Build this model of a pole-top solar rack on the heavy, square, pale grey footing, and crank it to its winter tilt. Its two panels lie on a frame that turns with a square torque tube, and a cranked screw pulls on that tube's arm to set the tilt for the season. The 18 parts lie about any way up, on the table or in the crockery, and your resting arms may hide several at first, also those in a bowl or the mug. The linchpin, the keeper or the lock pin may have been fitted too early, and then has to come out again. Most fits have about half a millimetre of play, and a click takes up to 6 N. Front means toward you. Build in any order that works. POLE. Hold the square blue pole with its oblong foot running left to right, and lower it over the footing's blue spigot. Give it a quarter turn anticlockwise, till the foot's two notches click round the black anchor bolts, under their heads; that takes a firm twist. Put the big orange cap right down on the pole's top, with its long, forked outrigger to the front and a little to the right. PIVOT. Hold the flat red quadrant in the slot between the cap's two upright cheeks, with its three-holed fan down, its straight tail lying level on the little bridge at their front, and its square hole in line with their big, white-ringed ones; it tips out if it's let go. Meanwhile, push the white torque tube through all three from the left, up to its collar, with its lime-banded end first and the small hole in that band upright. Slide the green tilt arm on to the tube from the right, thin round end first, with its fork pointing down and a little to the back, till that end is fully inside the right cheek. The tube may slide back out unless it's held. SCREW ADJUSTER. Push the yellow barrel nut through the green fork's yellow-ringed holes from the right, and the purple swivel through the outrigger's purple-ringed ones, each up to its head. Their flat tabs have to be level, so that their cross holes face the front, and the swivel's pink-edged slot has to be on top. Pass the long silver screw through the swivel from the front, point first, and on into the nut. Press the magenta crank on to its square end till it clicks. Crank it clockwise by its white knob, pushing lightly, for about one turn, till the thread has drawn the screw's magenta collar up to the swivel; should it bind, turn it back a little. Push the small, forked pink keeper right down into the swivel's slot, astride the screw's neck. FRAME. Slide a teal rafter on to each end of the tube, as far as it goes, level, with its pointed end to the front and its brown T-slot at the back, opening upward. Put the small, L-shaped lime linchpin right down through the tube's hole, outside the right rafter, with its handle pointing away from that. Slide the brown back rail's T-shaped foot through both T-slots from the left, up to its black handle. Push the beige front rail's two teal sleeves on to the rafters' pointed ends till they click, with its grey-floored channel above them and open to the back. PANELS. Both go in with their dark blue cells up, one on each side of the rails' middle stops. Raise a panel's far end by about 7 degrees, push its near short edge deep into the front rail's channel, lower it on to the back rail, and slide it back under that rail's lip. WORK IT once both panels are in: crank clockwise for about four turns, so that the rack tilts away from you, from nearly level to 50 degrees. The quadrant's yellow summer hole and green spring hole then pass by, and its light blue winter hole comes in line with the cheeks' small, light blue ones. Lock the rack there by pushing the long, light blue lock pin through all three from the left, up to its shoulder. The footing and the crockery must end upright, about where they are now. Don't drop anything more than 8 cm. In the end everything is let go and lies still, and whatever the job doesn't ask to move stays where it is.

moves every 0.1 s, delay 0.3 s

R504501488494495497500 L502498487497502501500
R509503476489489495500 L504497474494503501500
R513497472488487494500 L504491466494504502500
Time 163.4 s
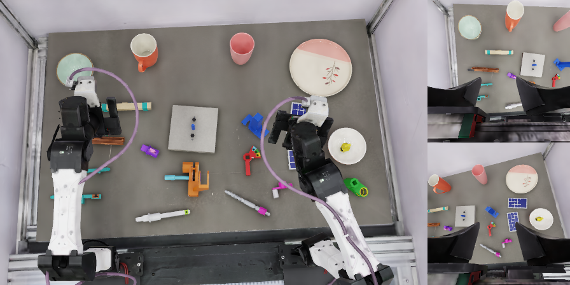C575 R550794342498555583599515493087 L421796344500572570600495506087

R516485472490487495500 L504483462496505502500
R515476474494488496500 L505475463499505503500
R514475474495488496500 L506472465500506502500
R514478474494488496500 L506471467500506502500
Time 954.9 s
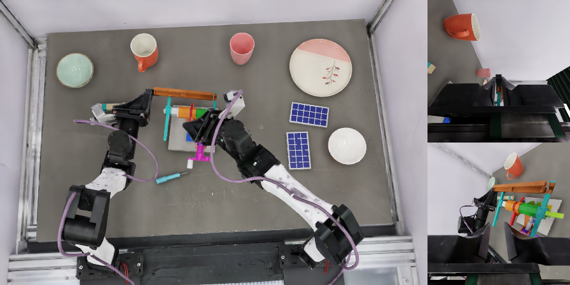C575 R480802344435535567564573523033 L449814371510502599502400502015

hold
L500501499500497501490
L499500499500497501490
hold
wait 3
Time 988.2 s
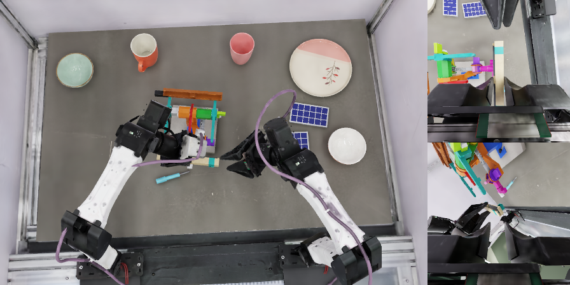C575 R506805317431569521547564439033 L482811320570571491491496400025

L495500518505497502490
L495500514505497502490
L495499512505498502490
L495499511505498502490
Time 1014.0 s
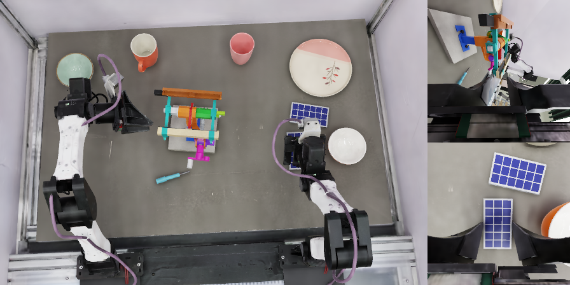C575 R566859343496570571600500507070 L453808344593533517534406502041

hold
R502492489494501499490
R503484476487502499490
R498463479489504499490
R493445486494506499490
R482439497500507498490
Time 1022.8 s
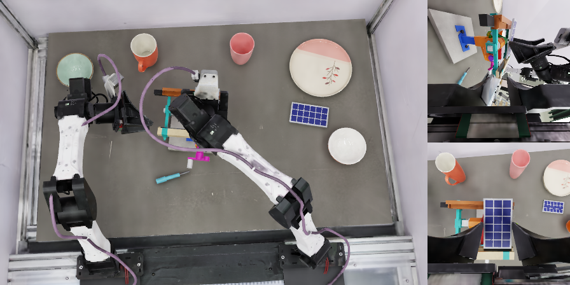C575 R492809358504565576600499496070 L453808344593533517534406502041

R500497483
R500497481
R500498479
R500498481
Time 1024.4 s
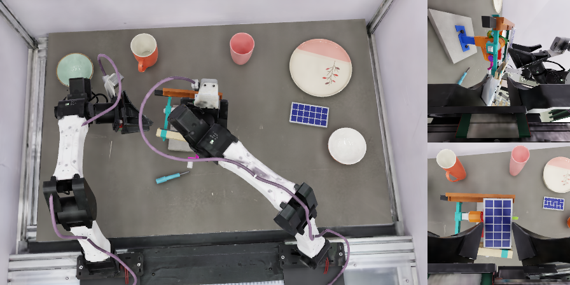C575 R491808352503565576600499497070 L453808344593533517534406502041

R504502511
R503501510502502499490
R501501509502502499490
R500501507
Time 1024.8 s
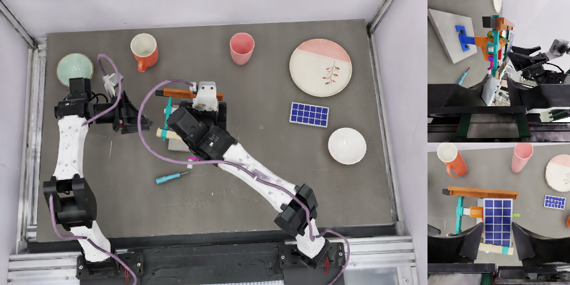C575 R491809350502566575600499499070 L453808344593533517534406502041

R500500507
R501499506
R501498506503502501490
R501499505503502501490
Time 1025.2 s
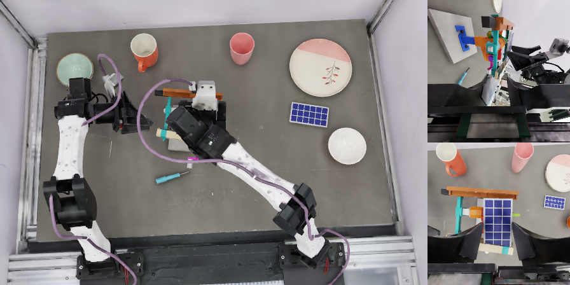C575 R490809351502566575600498499070 L453808344593533517534406502041

R501498504503502501490
R500499503
hold
hold
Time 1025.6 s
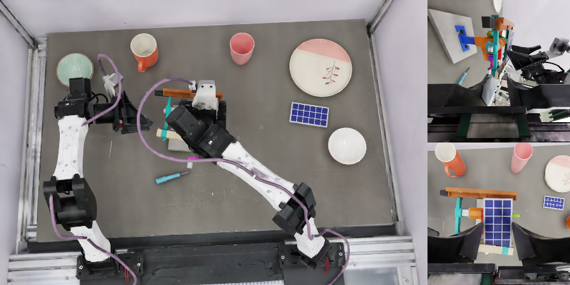C575 R491809352503566575600498498070 L453808344593533517534406502041

R499502499
R499501498
hold
hold
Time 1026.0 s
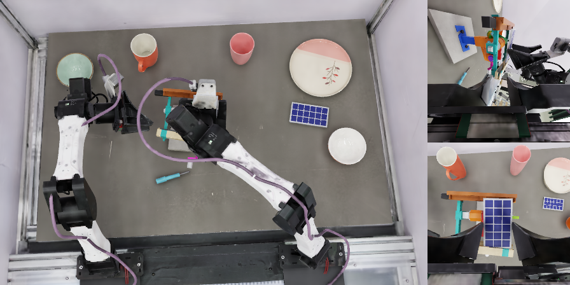C575 R491809353503564577600498497070 L453808344593533517534406502041

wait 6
R501499500 L501486502500497502500
R500498501501500501490 L502471504500494504500
R500498501 L502468505500494504500
R500497500 L505460505507491506500
R500496501502501502490 L507460505512488508500
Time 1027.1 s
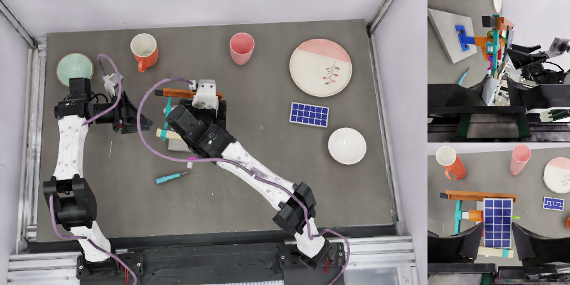C575 R491809353504564577600498497070 L453807344592534518534406504041

R500496501 L509468501514485510491
R500496501502501502490 L510474498515484510491
R501496501503501502490 L509486498513483510486
R501496501503501502490 L507494502512482509491
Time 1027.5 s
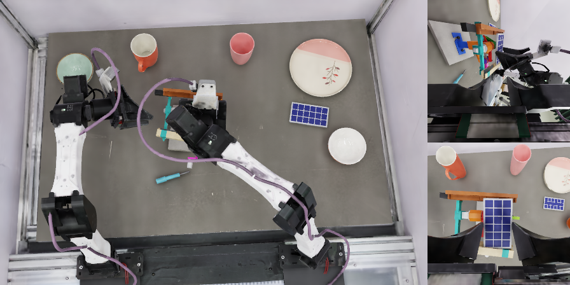C575 R491809353503564577600498497070 L455793344588538529541409495039

R501495501503502502490 L506501504511481509486
R501496502503502501490 L505502504511480510491
R501496501502502501490 L505501504512480510487
R501497501 L504500505514480510492
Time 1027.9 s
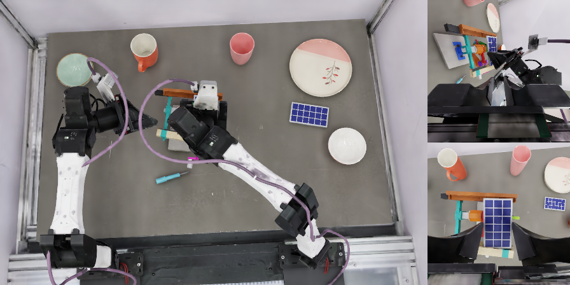C575 R491809353503563578600500497070 L459786339581540543549414488024

R501497500502501501490 L502502505514479510486
R500497500 L501503507514478510491
R500497500 L501504507514478509500
R500497501502501501490 L500503508514478509500
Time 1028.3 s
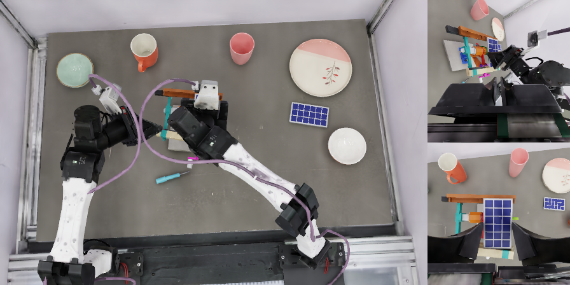C575 R491809353504561579600501495070 L464785334569541560560422484004

L499504508514478509500
R500499500502500501490 L498503508514478508500
R500500500 L498504508514479507500
R500500501502500501490 L497504508514479507500
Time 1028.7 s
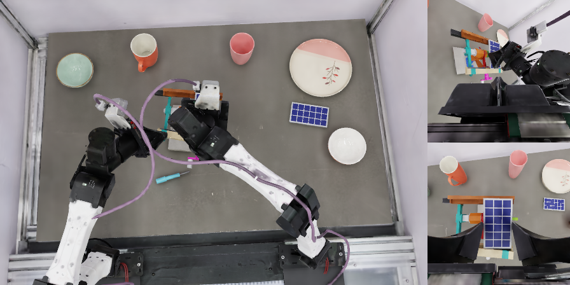C575 R492808354504560580600502493070 L467785330557538573569430482000

R501499504 L498503509515479506500
R502500506501501500490 L498502508515479506500
R503500506 L497502508515480506500
R503501506 L496501508515480506500
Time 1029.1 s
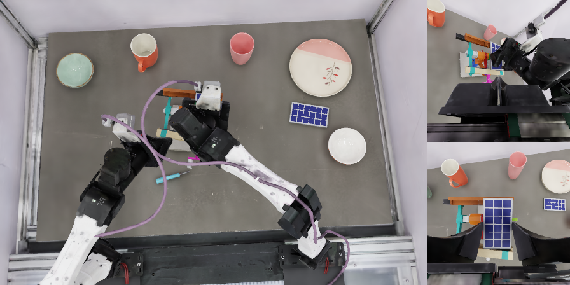C575 R492808354504559581600503493070 L471785327546533583577438483000

R502500506 L496502507516479505500
R502500507 L498502505516480504500
R502499507 L504509501514482502500
R501499507 L508514498513484499500
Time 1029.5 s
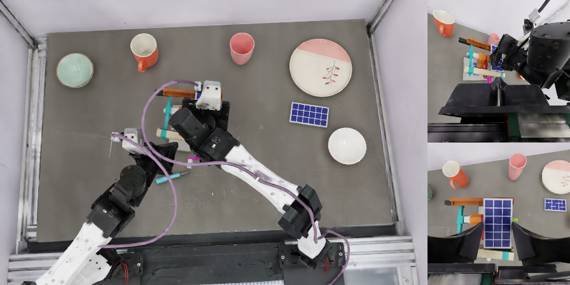C575 R492807354504558581600504493070 L474787325535525590582445484000

R499498507 L511524497509489498500
R499498508 L511533498506494497500
R498497508 L509533501504496497500
R498498508 L506532507502497499500
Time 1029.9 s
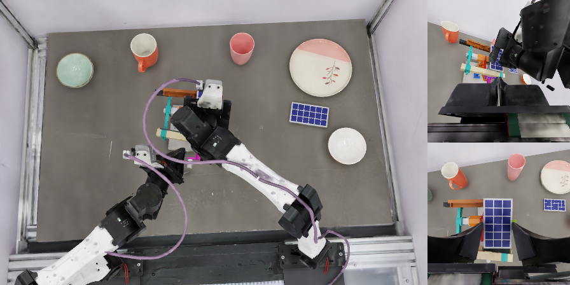C575 R493807355505558581600504492070 L479791321528516595585449484000

R498500507 L505527511502498500500
R498502506 L503524513501498501500
R498504506499498498490 L502524512
R497504506499498498490 L499519511
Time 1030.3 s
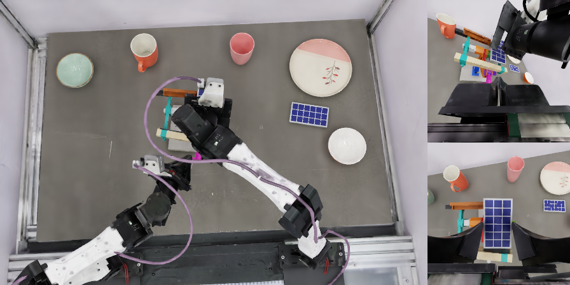C575 R493805356504557582599505491070 L482800320528515595585450483000

R497503506 L496516512500497501500
R497503506 L495514512499497502500
R497504506 L493514514499496502500
R497507504 L494515514499496503500
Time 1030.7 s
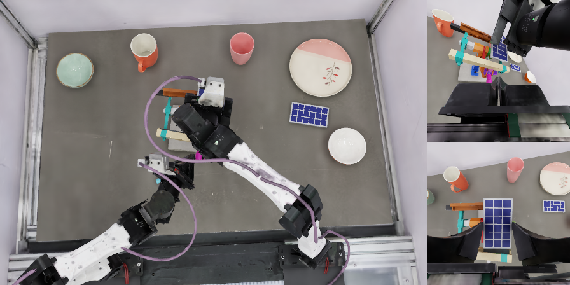C575 R493805357504557582600505491070 L484804322529516594585450482000

R497508502 L494514514499496503500
R497504501 L495512514499496503500
R498500500 L495509512499496502500
R499497500 L496506510500496501500
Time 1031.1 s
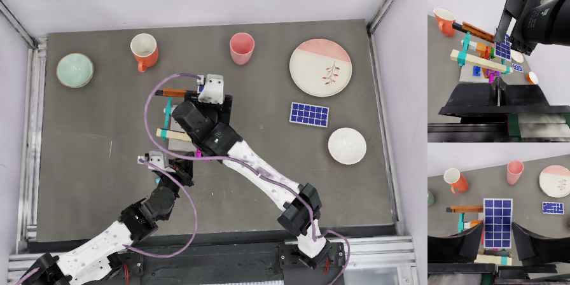C575 R493806358505557582600503492070 L482807324527518595586452484000

R500498499 L497503508501497500500
R501498499 L497502507501497500500
L497502508501497500500
L497502508501496500500
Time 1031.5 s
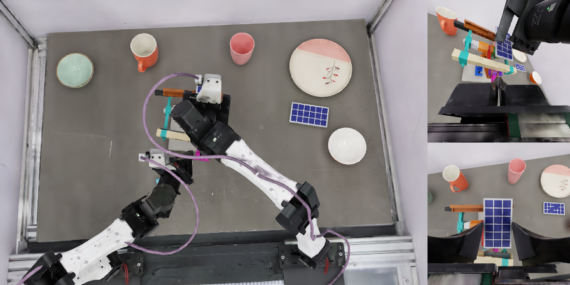C575 R492806359504558582600503493070 L482809325526519594587453485000

L497502507501497500500
L498500504
L498497503
L499498501
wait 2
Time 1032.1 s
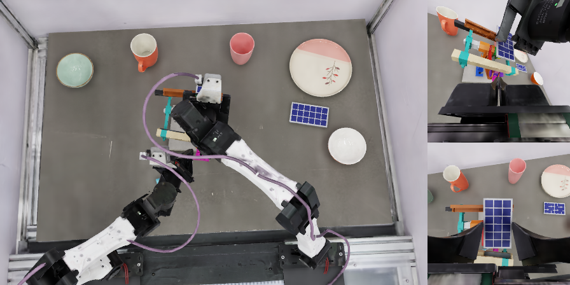C575 R492806359504558582600503493069 L482809327525519595587453486000

hold
L499502500
L500502499
L500502499
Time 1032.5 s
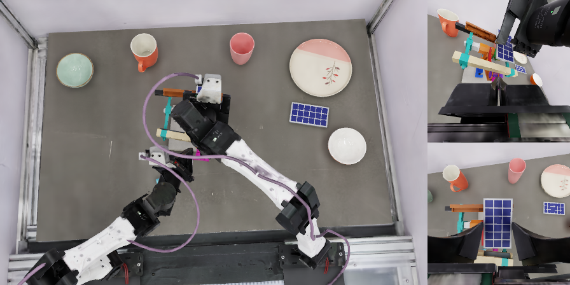C575 R492806358504558581600503493069 L482809327525518595587453486000

L500502499
L500502499
L500502499
hold
L499502502
L499502504
L498502506498500501500
L498502508
L499499509
L500497509
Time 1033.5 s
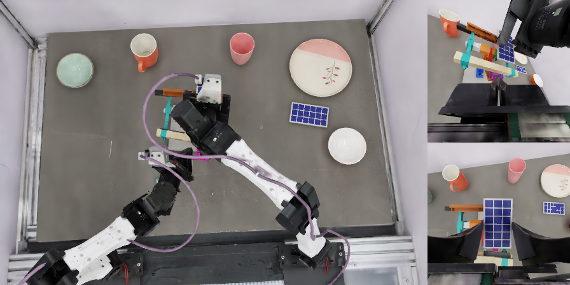C575 R492806358504558581600503493069 L481809328523518596588453488000

L502495509
L503494508
L505493508
L506493509
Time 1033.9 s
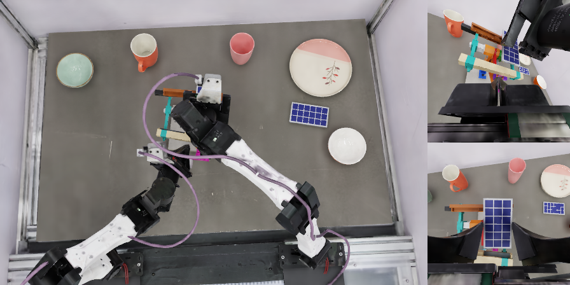C575 R492806358504558581600503493069 L479810330521520596588454490000

L505492509501501499500
L504491510
L502489509502500499500
L499488509502499498500
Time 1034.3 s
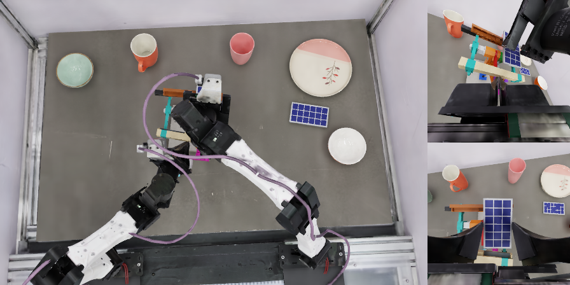C575 R492806358504558581600503493069 L479811333521521595588454490000

L499489507502499498500
L500490506
L501490505
L501490505
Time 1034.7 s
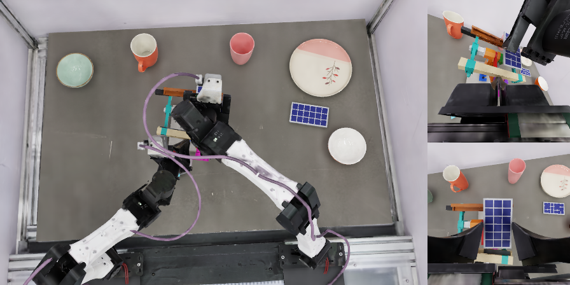C575 R493806358504558581600503493069 L479810334521521595589455490000

L501490505
L501490505
L501492504
L501496502
hold
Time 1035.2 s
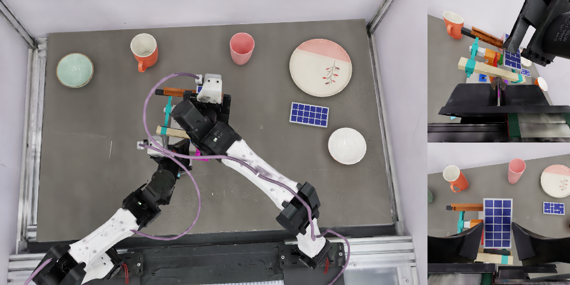C575 R493806358504558581600503493069 L479809335521520596588454490000

hold
hold
hold
hold
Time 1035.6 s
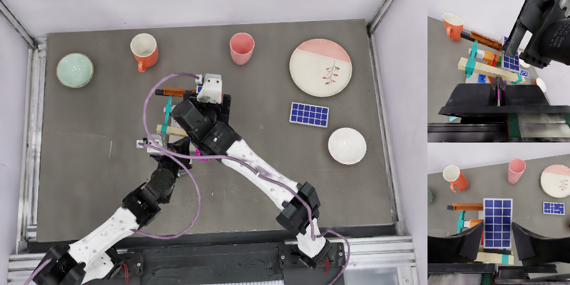C575 R493806358504558581600503493069 L479808335522519596588453490000

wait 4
L500499502
L500498503
L500498504
L500499505
L500501505
L499502505
L498502506
R498501499 L498501506
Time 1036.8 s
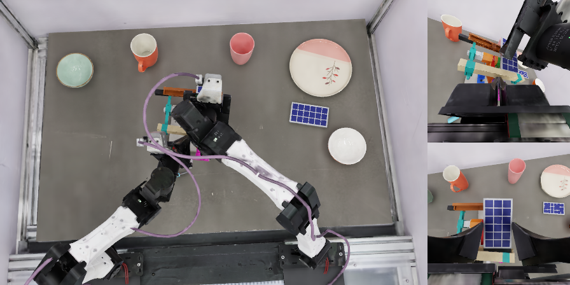C575 R493806359504558581600503493069 L480807336522519596587453489000

L497502506
L497502505
L496502505
L496502505
